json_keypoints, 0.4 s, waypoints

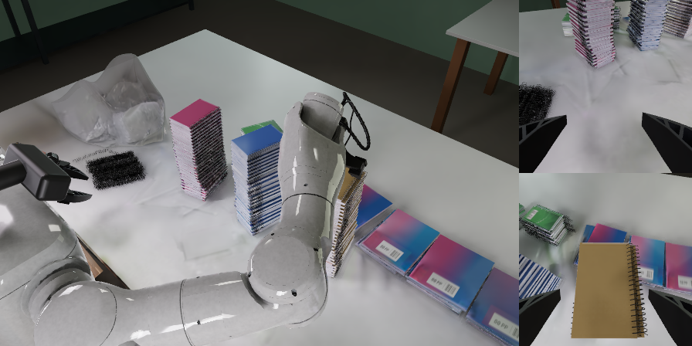R 618 -176 345, 55 12 -82, 22 -97 1, 89. L 258 408 154, 75 -33 -58, -40 -92 0, 90. Camera -70 -608 1038, 54 52 -66, 70 -72 -1
{"right": {"points": [552.0, -191.2, 443.6, 606.1, -123.2, 344.4, 630.6, -229.7, 345.1]}, "left": {"points": [168.0, 447.3, 223.5, 235.5, 357.9, 153.7, 279.6, 458.5, 153.9]}}

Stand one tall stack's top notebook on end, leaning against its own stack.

{"right": {"points": [575.6, -185.8, 401.0, 629.0, -118.0, 301.4, 652.6, -224.7, 301.3]}}
